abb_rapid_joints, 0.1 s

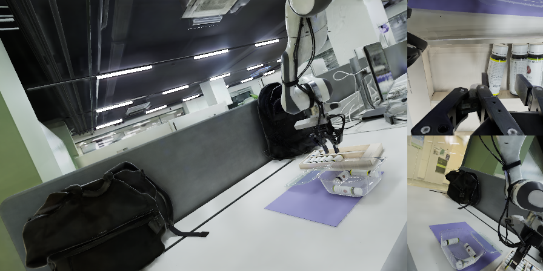R joints 0 44 -27 -107 32 142 41, 555 -284 61, -1 0 -100, 100 1 -1, 34. Camera 60 579 377, 86 -51 -5, -49 -79 -38
MoveAbsJ [-0.2,43.5,-27.2,-107.3,31.8,142.4,41.1], vmax, fine, tool0;
g_MoveTo 34.0;

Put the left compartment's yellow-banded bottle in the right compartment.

MoveAbsJ [-0.7,43.9,-26.6,-108.3,33.1,144.2,41.1], vmax, fine, tool0;
g_MoveTo 33.2;
